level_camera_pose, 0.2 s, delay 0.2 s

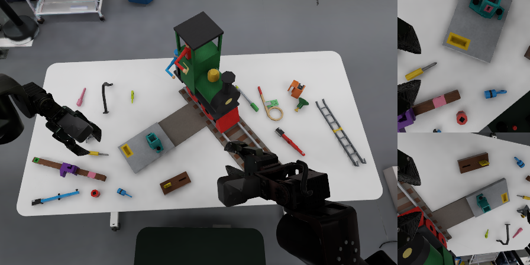R 69 656 201, -42 78 46, -8 -54 84, 42. L -350 774 281, 17 98 -12, -56 -1 -83, 43. Camera 856, -1 92 39, 100 1 0
R517664300458578546492446584042 L413694320517598488444499417043

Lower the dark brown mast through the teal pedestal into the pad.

R517664300458578546492446584043 L400694316516598491453500412043
